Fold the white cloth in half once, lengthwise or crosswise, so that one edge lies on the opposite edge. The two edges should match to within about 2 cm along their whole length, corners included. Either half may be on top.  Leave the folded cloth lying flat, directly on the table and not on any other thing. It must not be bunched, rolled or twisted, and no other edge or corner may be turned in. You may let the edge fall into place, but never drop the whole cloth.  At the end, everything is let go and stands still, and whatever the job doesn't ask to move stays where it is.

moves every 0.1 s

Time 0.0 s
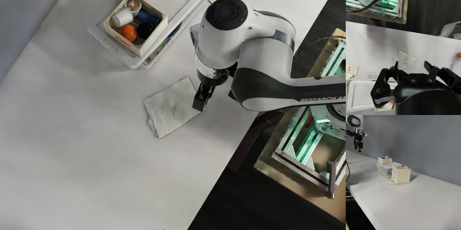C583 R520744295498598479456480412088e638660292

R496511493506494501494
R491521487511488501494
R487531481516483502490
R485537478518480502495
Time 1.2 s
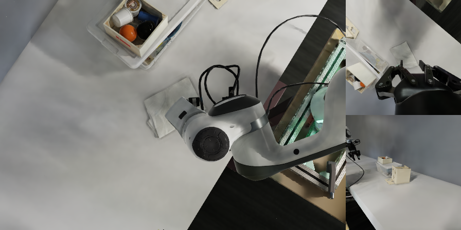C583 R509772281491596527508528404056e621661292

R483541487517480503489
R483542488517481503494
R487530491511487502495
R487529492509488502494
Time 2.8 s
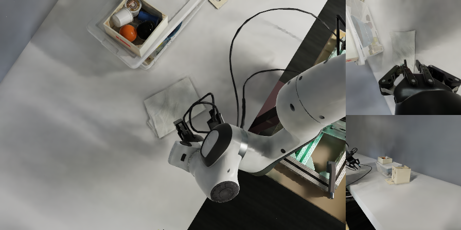C583 R502796278471581550541558430036e598667296

R496500502
R496498502
R496497502
R496497502
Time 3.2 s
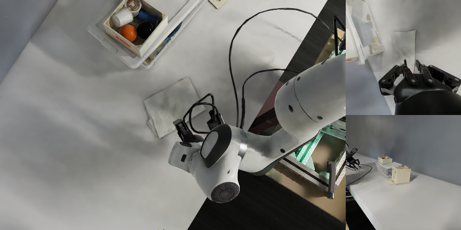C583 R501797279470580551541559431036e597668296

R497498501
R498499501
hold
hold
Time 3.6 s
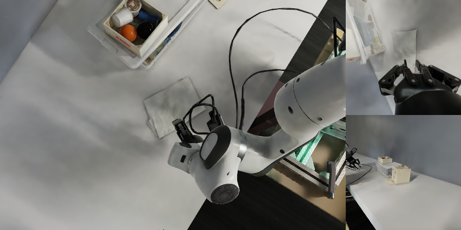C583 R501796279469580552540561431036e597668295

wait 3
R503502499499501499500
R505503499
R507505498499502499500
R508506498499503499500
R507507499
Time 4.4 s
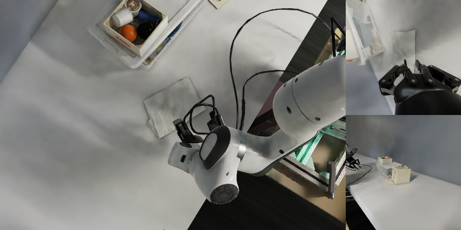C583 R501797279470580552539560431036e596668295

R505507500
R504507501
R502507502
R501508503
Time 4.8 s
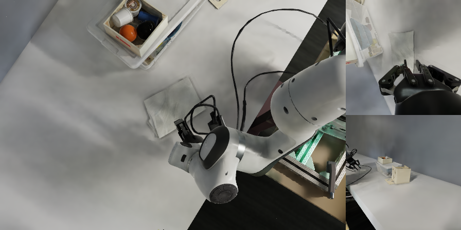C583 R502799279472580553539560430036e595669296

R500508503
R499508502
R499508502
R498508501
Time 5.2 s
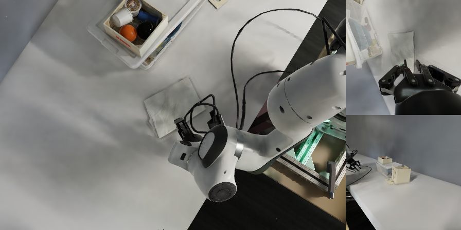C583 R502802280472580553539560430036e593670296

R498508501
R498508501
R498508500
R498508500
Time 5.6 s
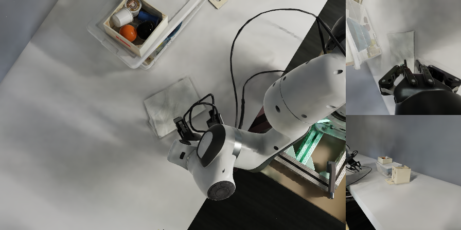C583 R502803281472580553538561430036e592670296

R498508500
R499511501
R500500500500500500500
R500500500
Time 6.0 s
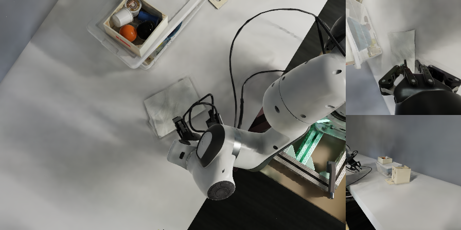C583 R501803282471579554538561431036e591671296

hold
hold
R501502500500500500488
R501504499500500500488
R501505499500500500481
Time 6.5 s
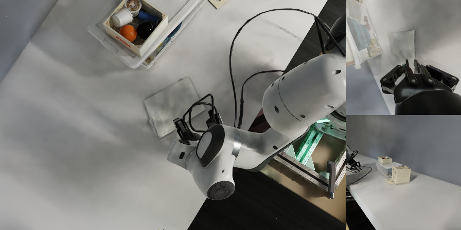C583 R501804282471579554538561431025e591671296

R500505500500500500490
R500504500500500500476
R500502500500500500485
R500501500500500500486
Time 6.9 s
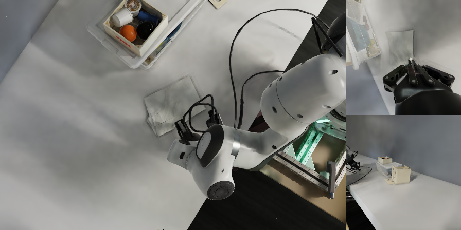C583 R501805282471579554538561431008e590671296

R499500500500500500492
R499500500500500500492
R500500500500500500492
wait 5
R501494497493500497492
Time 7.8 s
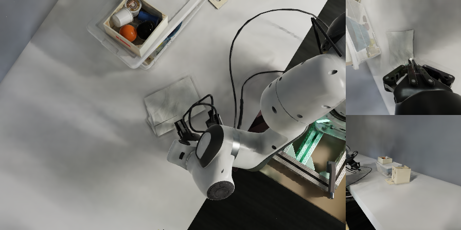C583 R501805281471579554538561430008e590671297

R501487494486500493492
R502481484479500490492
R502474477476499488492
R504472467476498489492
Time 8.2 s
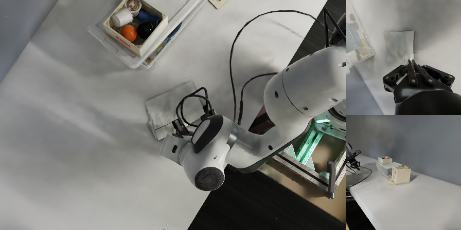C583 R502802277482590539542543420008e593669298

R506473458477497490492
R506478461481497493492
R506481459482497493492
R505483458481497493492
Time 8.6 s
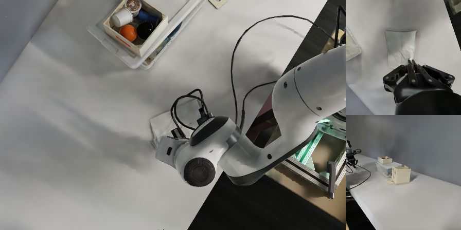C583 R504797264492597521546522414008e597668298

R504484460482498493492
R503483459481498493492
R503483457481498493492
R503484460482498493492
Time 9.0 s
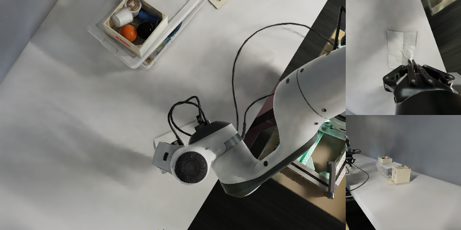C583 R506793251499600503547503412008e597667298

R504484458481498491492
R504485456478499489492
R501488466482499491492
R499489470480499491492
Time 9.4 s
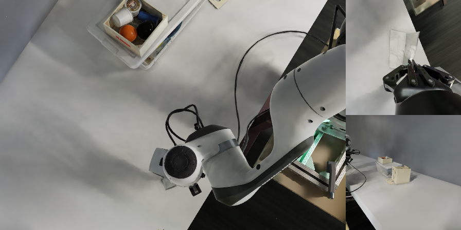C583 R509790240508599486546484413008e595668299

R499489472478499490492
R499489477474499488492
R497489482472499487492
R493491491471499488492
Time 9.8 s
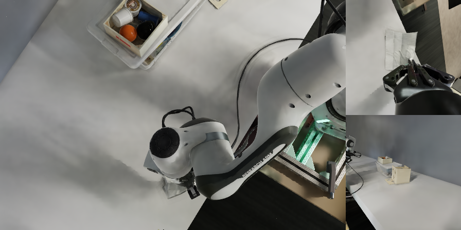C583 R510788234521592466542460419008e590671304

R491492498471499488492
R488493503471499488492
R486492506471500489492
R484494509472500490492
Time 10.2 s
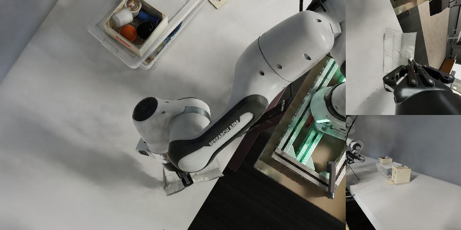C583 R509789236533577446535437431008e583678314

R482495511474500492492
R480497514479501494492
R478499516483501496492
R477501520488501498492
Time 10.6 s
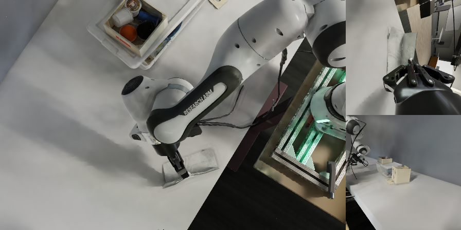C583 R506791241539564434528423442008e576687323

R477503523491501500492
R477506525494500502492
R479507525496500503492
R482505521497500503492
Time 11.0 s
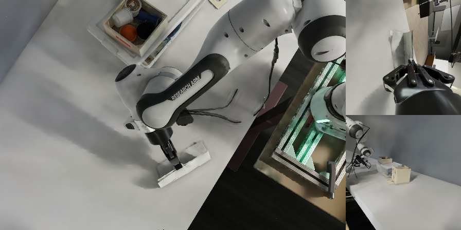C583 R501795248539561431527420445008e573693327

R486505517498499503492
R488505513498499503492
R489505511498499503492
R490505509498499503492
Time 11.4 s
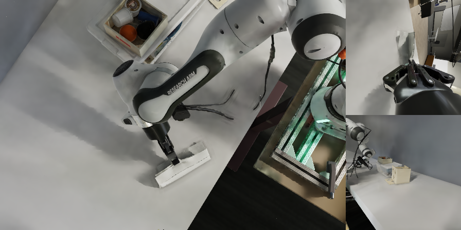C583 R500798251539560431527420446008e571696329

R490504509498499503492
R490504508498499503492
R490503508499500503492
R491502508499500503492
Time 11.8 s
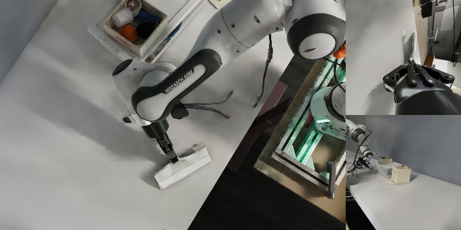C583 R499801252540560430526420446008e570698329

R492500507499500503492
R492498506499499503492
R492496505499499503492
R492496504499499504492
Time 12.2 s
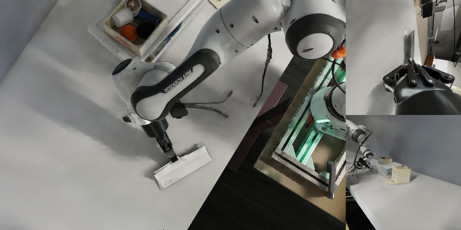C583 R499802253540560430526420446008e569698329

R493495504499499503492
R493495505499500503492
R494496504
R496497503
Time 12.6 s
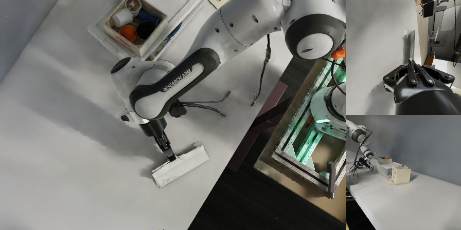C583 R497801253539560430528420447008e569698329

R499497501
R501498500
R501498500
R501498500
R501498500
R501498500
hold
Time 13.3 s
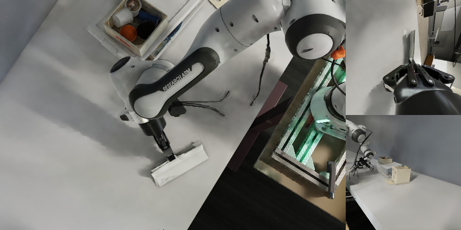C583 R496801253538560430528420447008e569698329

hold
hold
hold
hold
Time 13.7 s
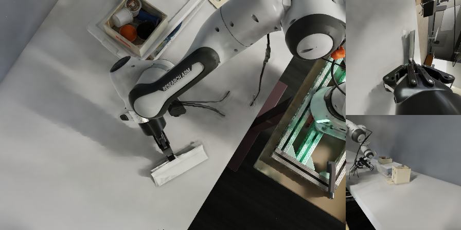C583 R496801253538560430528420447008e569698329

hold
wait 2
R502501500
hold
hold
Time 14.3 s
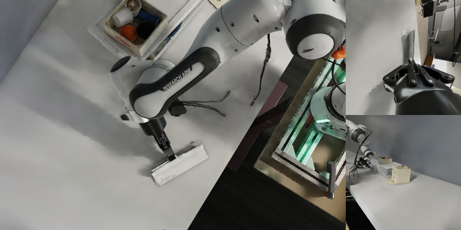C583 R497801254538560430528420447008e570698329

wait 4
R498503502
R497505504499500501492
R496504505501500502517
R495502506503500503517
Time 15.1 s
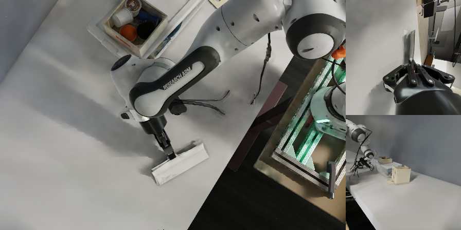C583 R497801255538560430529420447013e570697329

R493496508508500505527
R491491511512500507518
R492477511518500510520
R495465510523500511511
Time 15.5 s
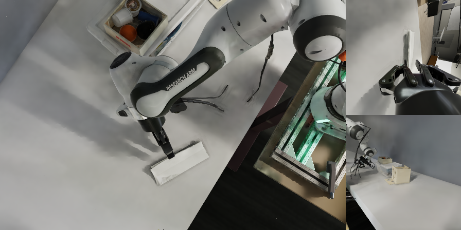C583 R494797258534567434534426442039e573692327

R500449502527500512515
R504437495529500513507
R506453494523501510505
R505474498517501507500
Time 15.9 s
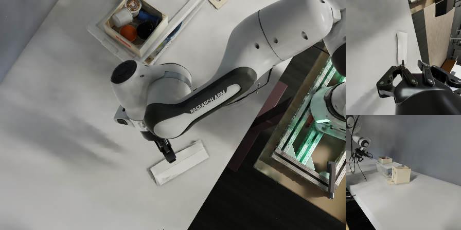C583 R495779256527583451542444429050e584678316

R503495503510502504500
R499507505505502502500
R495511504503502500500
R494509503
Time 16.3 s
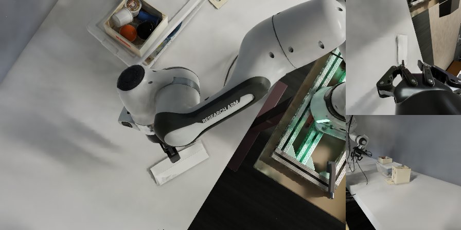C583 R497779257525586456543449425050e588674313

R493505500
R494502497
R495500496
R496498496
